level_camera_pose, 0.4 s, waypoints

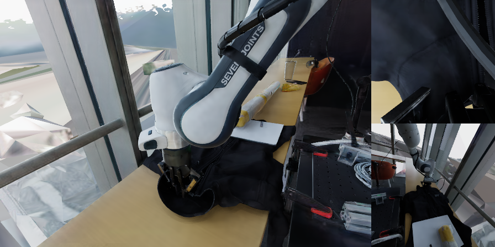R -46 394 385, 0 100 0, 81 0 -59, 19. Camera 427, -4 42 90, 100 9 0
R488598346500600500581500441019

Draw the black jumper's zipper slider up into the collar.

R489598347500600500581500441000
